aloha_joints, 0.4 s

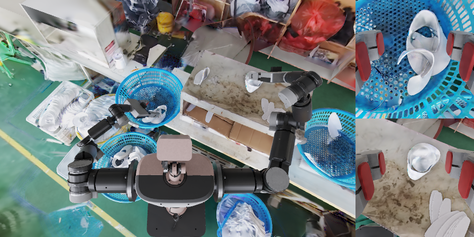R joints 6 69 -122 91 48 -125 -144, 545 -462 197, 67 0 -74, 0 -100 0, 106. L joints -125 -75 144 -89 -29 61 -2, 606 182 -254, 47 -40 -79, -77 -63 -14, 106. Camera -165 -9 1028, 47 0 -88, 0 -100 0
[-2.183, -1.305, 2.512, -1.555, -0.505, 1.069, -0.027, 1.00, 0.096, 1.196, -2.137, 1.588, 0.842, -2.174, -2.513, 1.00]

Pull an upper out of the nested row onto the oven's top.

[-2.172, -1.282, 2.516, -1.595, -0.515, 1.087, -0.024, 1.00, 0.096, 1.196, -2.137, 1.588, 0.842, -2.174, -2.513, 1.00]
